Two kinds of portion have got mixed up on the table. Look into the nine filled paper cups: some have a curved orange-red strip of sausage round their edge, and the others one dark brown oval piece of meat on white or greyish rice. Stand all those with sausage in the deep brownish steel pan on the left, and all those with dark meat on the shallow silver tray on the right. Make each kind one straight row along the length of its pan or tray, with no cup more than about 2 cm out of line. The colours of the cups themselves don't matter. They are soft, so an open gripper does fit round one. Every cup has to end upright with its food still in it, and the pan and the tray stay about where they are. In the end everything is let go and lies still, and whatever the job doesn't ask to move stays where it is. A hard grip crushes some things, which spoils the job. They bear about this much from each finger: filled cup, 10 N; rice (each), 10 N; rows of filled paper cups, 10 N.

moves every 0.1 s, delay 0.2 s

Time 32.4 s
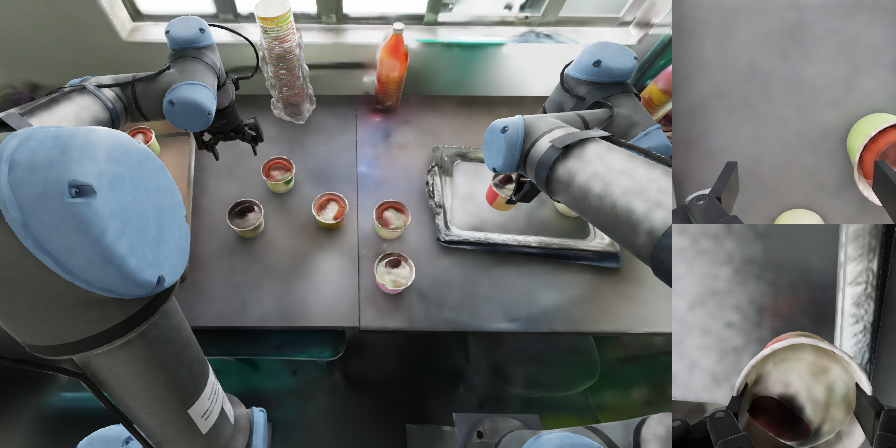C561 R600656359500600501489501401069 L442663389500600500599500515088

R561523520 L546510498
R538522512 L530509499
R522516507 L518506500
R506507502 L506503501
R503504502 L503502501
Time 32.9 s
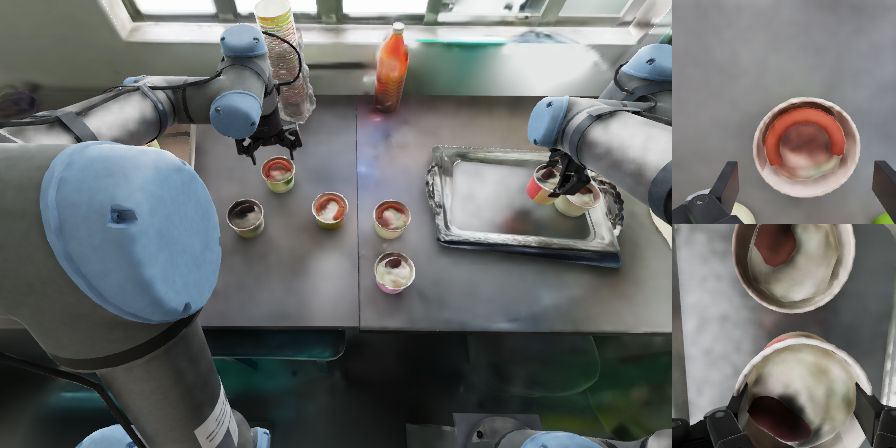C561 R626664367500600500489500401069 L462666388500600500599500515088

hold
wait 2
R500507500 L499508501
R500513500500501500500 L499514502
R500523500 L499526501
R500529500 L499532500
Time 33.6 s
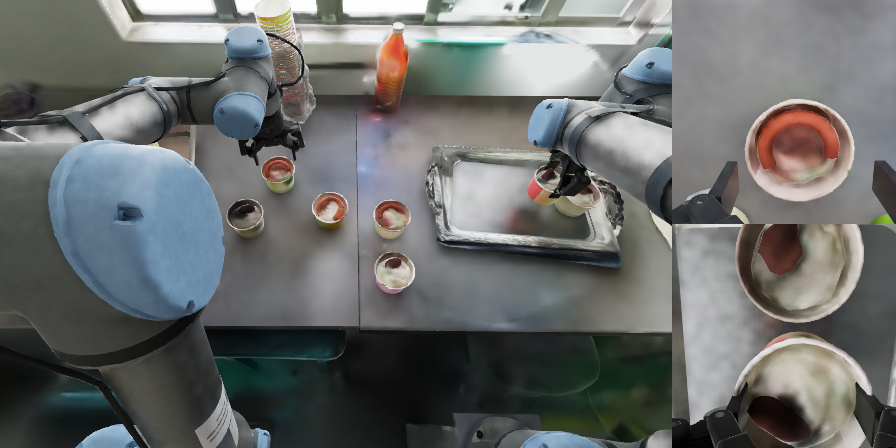C561 R627666368500600501489501401069 L463668388500600500599500515088

R500527499 L499530499
R500521499 L499522499
R500510499500500500518 L499511499500501500482
R500506499499500500518 L499506499500501500482
R500501499499500500517 L499501499500500500482
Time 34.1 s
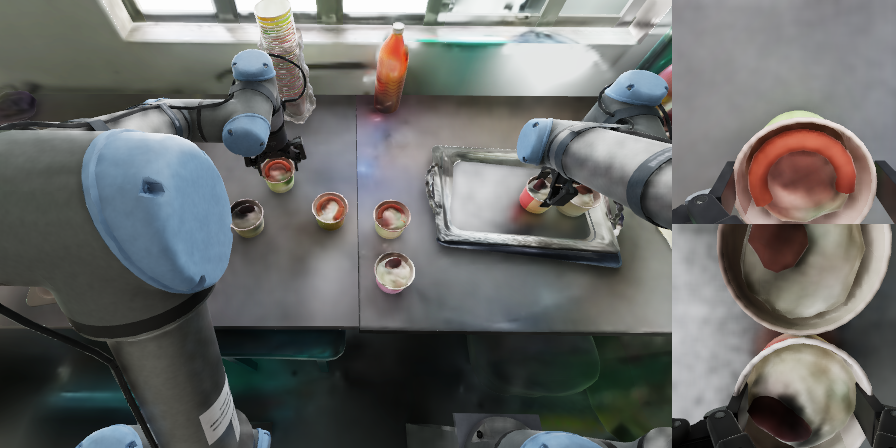C561 R627676368500600501489501401070 L463678389500600500599500515087

R500500499 L499499499
R500491499 L499489499
R500484499 L499478499
R500472500 L499462501
R500468500 L498456501
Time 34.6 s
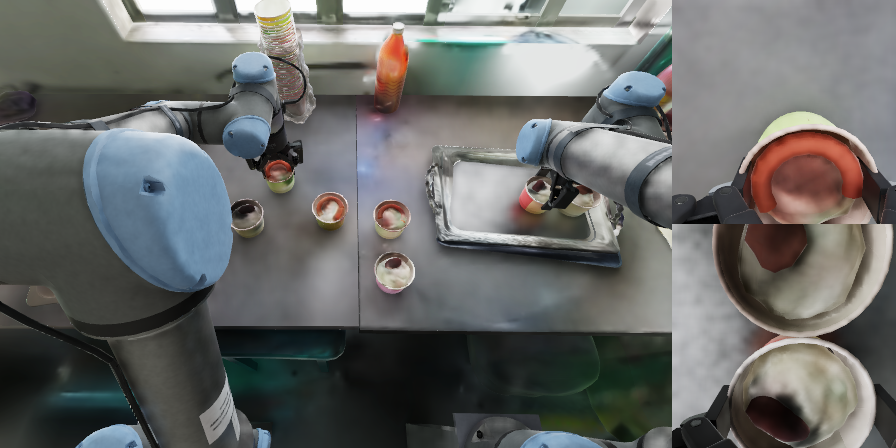C561 R627675368500600500489500401087 L463678388500600500599500515069

R500472500 L496463501
R500481500 L494474500
R500492500 L495488500
R500496500 L498493500
hold
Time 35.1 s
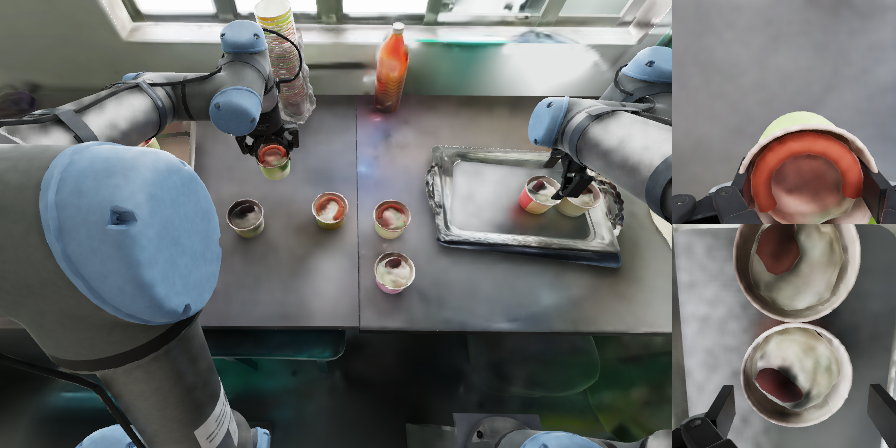C561 R627665368500600500489500401087 L462664388500600500599500515069

hold
hold
R495498498 L495493499
R491498496 L491488498
R471497485 L473485495
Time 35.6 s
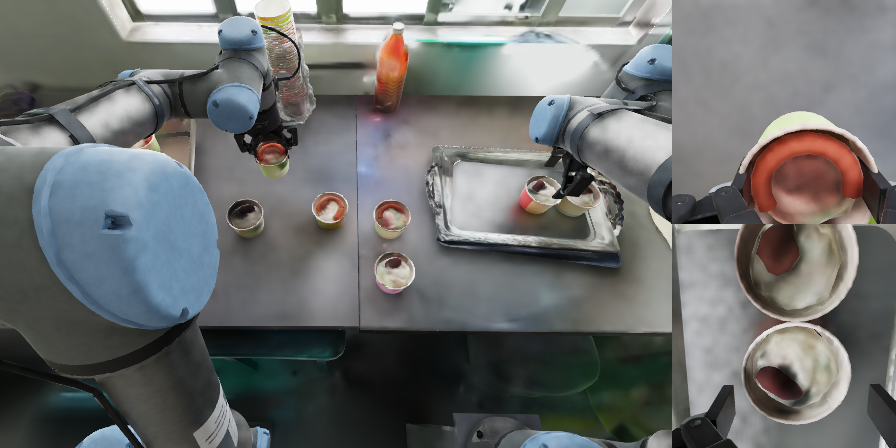C561 R627664368500600500489500401087 L461663388500600500599500515069

R456498477 L459486492
R439498468 L442490489
R435499467 L438493487
R431500464 L435497487
R431500465 L436499487
